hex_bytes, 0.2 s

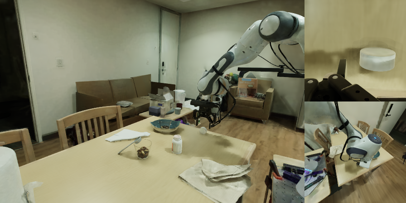R 329 422 1042, -4 100 -6, -80 1 60, 80. Camera 469, 0 24 97, 100 -1 0

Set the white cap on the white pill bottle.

81A80780D8045227F9164
